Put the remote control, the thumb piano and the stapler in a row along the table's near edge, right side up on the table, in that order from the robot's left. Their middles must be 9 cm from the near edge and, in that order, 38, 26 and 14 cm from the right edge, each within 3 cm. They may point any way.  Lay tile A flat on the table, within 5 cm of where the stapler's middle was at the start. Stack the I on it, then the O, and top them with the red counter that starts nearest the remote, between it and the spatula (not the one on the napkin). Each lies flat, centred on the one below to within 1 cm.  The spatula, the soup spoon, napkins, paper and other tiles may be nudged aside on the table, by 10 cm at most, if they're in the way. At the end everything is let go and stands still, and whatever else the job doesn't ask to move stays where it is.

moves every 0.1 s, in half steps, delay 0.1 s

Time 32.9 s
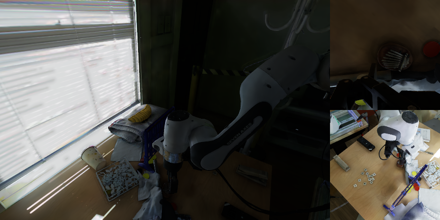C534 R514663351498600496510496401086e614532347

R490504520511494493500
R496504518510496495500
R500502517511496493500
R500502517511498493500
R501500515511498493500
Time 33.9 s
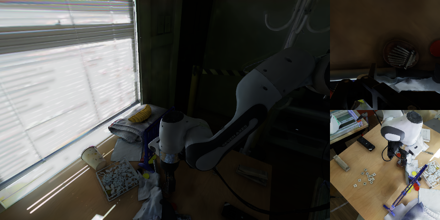C534 R512664353500600500514499401086e611534346

R503500503
hold
hold
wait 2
R493520495500492500500
R488538493500486500500
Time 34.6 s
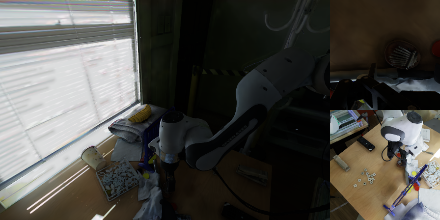C534 R512664354501600500513500401086e611534346

R486542492498486499500
R483548494497486501500
R484548498497486501500
R485544501499486504500
R485538501499488504500
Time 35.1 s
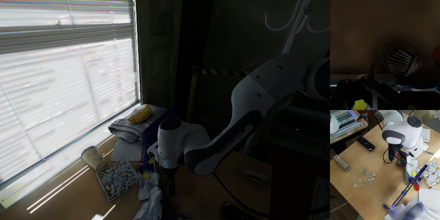C534 R512672353503600500519500402086e608538347

R487532500499490504500
R490526498498492506500
R491522496500494506500
R493520495500494506500
R496520494500496506500
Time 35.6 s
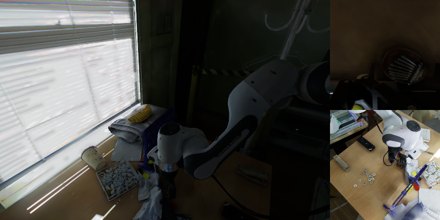C534 R513676353503600500521500402086e607541348

R496516494498496506500
R496512494498496506500
R494508493498496506500
R493506495500496506500
R493504495500496506500
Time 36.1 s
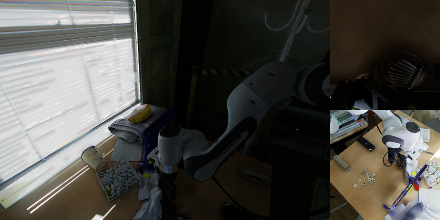C534 R513677353503600500522500402086e607542348

R493504495500496506500
R498504495
R501504496
hold
hold
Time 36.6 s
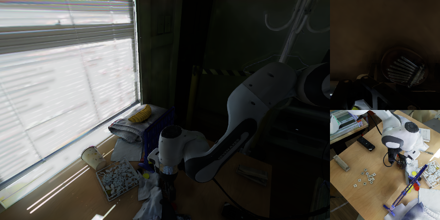C534 R512678352501600500523500403086e606542348

hold
hold
hold
hold
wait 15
R500500500498502499460
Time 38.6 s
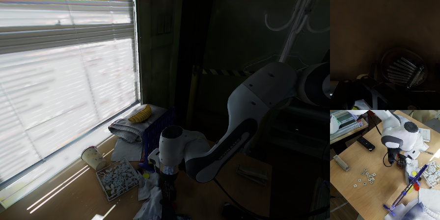C534 R512678352500600500524500403086e606542348

R500500500498502499460
R500500500498502499460
R500500500498502499460
R501500498498502499460
R501500498498502499460
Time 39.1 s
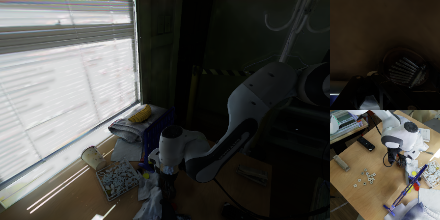C534 R512678352500600500524500403066e607542348

R501500498498502499460
hold
hold
hold
hold
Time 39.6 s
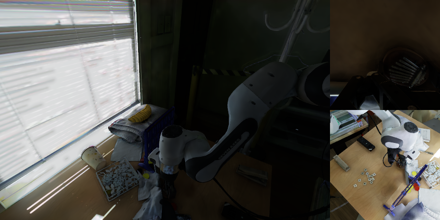C534 R512678352500600500523500403066e607541348

R501476498
R503454499
R530422499
R558398498
R589414497
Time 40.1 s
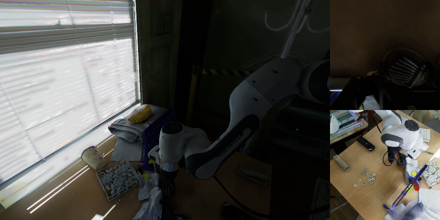C534 R513671352500600499521499402066e610537347

R610438499
R619464496
R593482492
R587490490
R586492487
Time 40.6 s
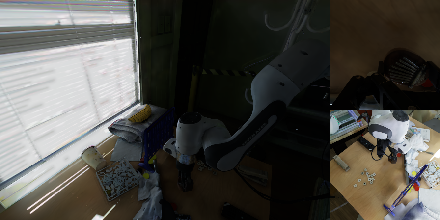C534 R531664353503600500521499402066e621524345

R592490488500498506490
R574488491502498507490
R576486492502498507490
R577484493502498507490
R586484492502498507490
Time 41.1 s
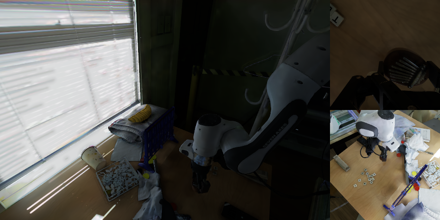C534 R546665352503600499520499402066e628518342

R571484493502496505490
R573484493502496505490
R576484492502496507490
R584486493502498507490
R568486496502498507490
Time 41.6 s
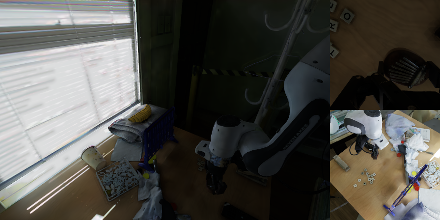C534 R560665351503600499519498402066e634513338

R572486497502496507490
R572484495504496508490
R581486494504496508490
R565486497504496506490
R569486498504496506490
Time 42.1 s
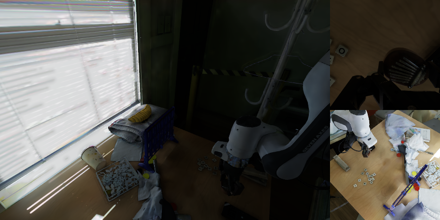C534 R576665350503600498518497402066e641508333

R573486500506496507490
R581488501506496507490
R566488501506496507490
R567502504507496505490
R564512505509496505490
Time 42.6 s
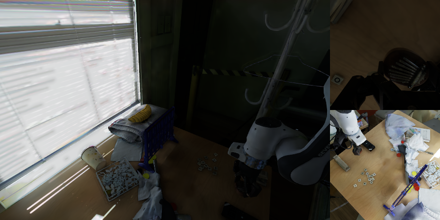C534 R593665349503600497517497401066e646504326

R561522504506496507490
R539518504504498508490
R515528501502498507490
R493534497502498507490
R481542493499498508490
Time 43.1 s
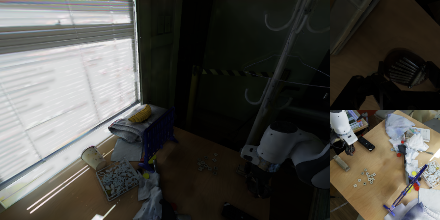C534 R604668350504600501518500402066e647504326

R476544491497498507490
R471540493495498507490
R469536497496498505490
R470532499498496506490
R470530499498496506490
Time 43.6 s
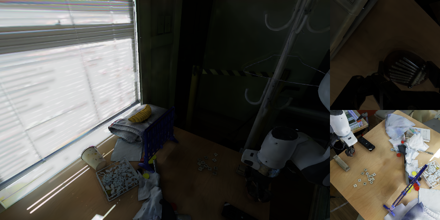C534 R605673349503600501517500401066e644507334

R473530498498496506490
R474530496498496506490
R475524497498496506490
R476518495498496506490
R478514496498498506490
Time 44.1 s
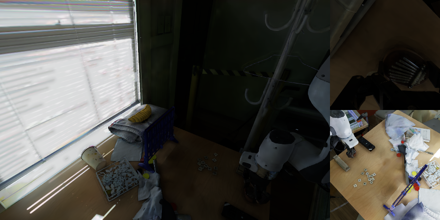C534 R604677350503600501517501402066e639510338

R478510496498496506490
R478508496498496506490
R478508496497496507490
R482508496498498506490
R490506498
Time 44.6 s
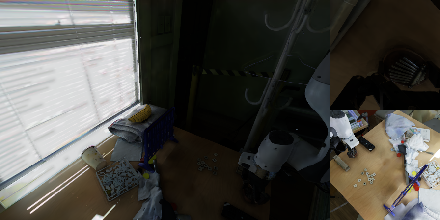C534 R602677349501600501518501402066e638511339

R494504498
hold
hold
hold
hold
R500498500500500500514
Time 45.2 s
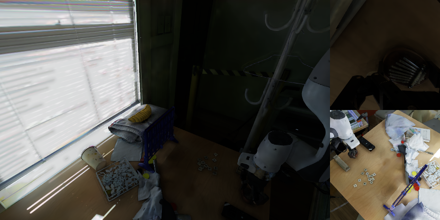C534 R601678349500600500518500402066e637512340

R500496500500500500514
R500480500500500500514
R500464500498500499507
R500426506
R513390516
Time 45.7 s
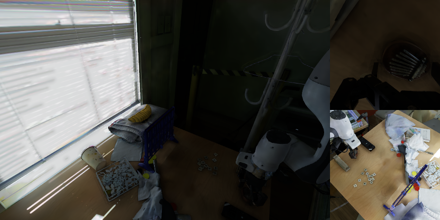C534 R597677349498600498517499402080e638511339

R517394541505496493500e566428335
R519406563508496490500e550442356
R516418577507496488500e535458391
R502440584506496489500
R490464588504496491500
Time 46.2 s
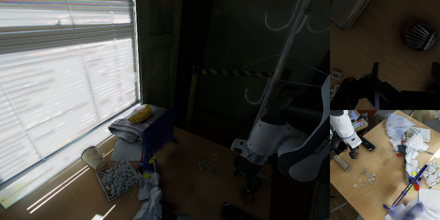C534 R591664357497600499516500401080e645505328

R484486588499498491500
R492500561496498492500
R484508560494502493500
R479512562494502493500e502526574
R471512572494502493500e500532579
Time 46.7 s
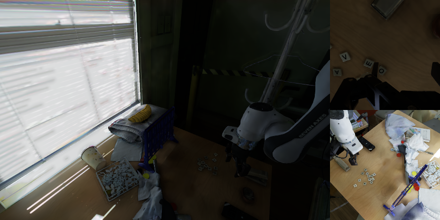C534 R585660371497600503518503402080e647505331

R480510559494502493500
R477510562494504493500
R473510565494502493500
R467508575494502493500
R476508557494502493500
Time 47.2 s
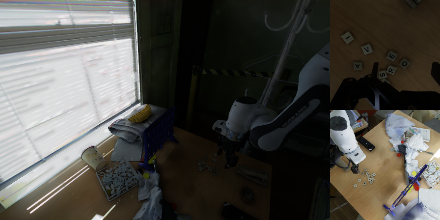C534 R578661383497600502516502401080e646510341

R473508560496502494500
R472510558496500492500
R472508558496500492500
R473506554496500492500
R483504539496500494500
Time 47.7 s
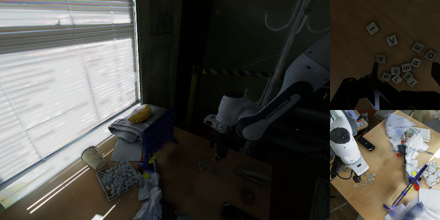C534 R571661394497600501515502401080e644515350

R489508530496500494500
R495512524496498492500
R496512522498498493500
R497510518498498493500
R500508517498498493500
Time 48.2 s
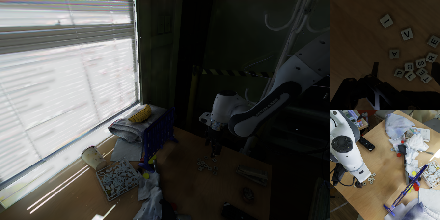C534 R567664400497600501514501401080e642519355

R500508517498500493500
R502506518498500493500
R503506516498500493500
R505502510498500493500
R506500507498500493500
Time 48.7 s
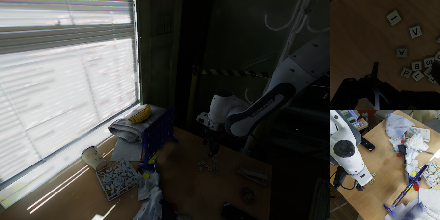C534 R565666403497600501514501401080e641522357

R509496504498498493500
R510494502498498493500
R512494502498498493500
R513494500498498493500
R510494502498498495500
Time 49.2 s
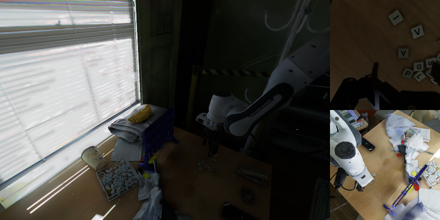C534 R565666404499600500514501401080e641523358

R506494500
R503494499
R501496496
R500496496
R500496496
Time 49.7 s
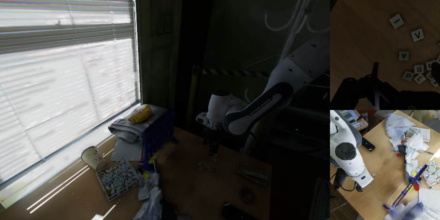C534 R566666404501600500515500401080e641523358

R500496496
R500496496
R501496496
R501496498
R503496499
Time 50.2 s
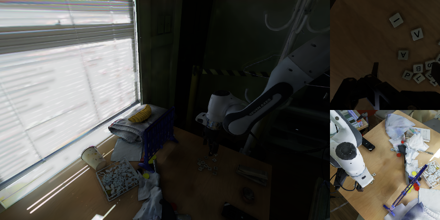C534 R566666404500600500516500401080e641523358

R503498499
R503498499
hold
hold
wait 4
R501510496500500500460
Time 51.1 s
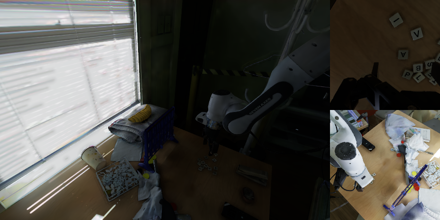C534 R566665404500600500515500401080e641523358

R500520496500500500460
R498528495500502500460
R494536498502502501465
R491542501502502501475
R489548502502502501484
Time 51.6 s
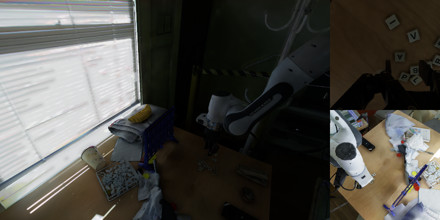C534 R567667402501600498515498401042e641523358

R485550505504502501494
R481548510506502502500
R480540514507502503500
R478536518507502503500
R480532520507502503500
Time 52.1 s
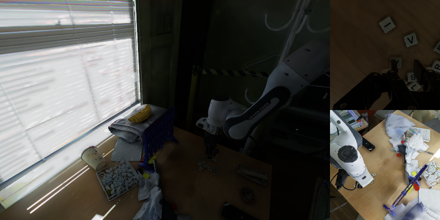C534 R568672400502600497515497401031e639525360

R480530520507502503500
R480528520507502503500
R480526518507502505500
R478526518507502505500
R480524518506500502500
